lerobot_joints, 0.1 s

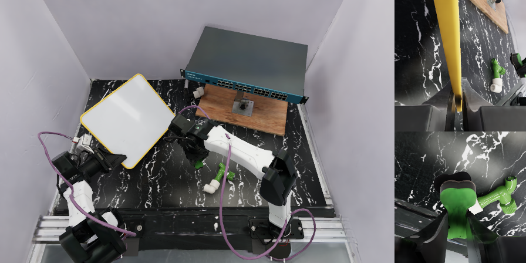R joints 54 110 101 -69 5 22, 229 7 144, 20 12 -97, 52 -85 0, 22. L joints 38 57 25 -13 70 -8, 243 294 141, 78 -58 -25, -21 -62 76, 4. Camera -119 4 953, 50 0 -86, 0 -100 1
{"right_j1.pos": 54.0, "right_j2.pos": 110.0, "right_j3.pos": 100.5, "right_j4.pos": -69.0, "right_j5.pos": 4.5, "right_j6.pos": 22.5, "right_grip.pos": 25, "left_j1.pos": 38.2, "left_j2.pos": 56.7, "left_j3.pos": 25.1, "left_j4.pos": -12.7, "left_j5.pos": 69.7, "left_j6.pos": -8.4, "left_grip.pos": 5}

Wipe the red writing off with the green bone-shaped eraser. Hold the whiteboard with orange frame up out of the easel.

{"right_j1.pos": 55.6, "right_j2.pos": 115.1, "right_j3.pos": 93.4, "right_j4.pos": -56.7, "right_j5.pos": 5.8, "right_j6.pos": 24.7, "right_grip.pos": 0, "left_j1.pos": 39.4, "left_j2.pos": 65.8, "left_j3.pos": 27.4, "left_j4.pos": 2.8, "left_j5.pos": 74.6, "left_j6.pos": -13.6, "left_grip.pos": 0}
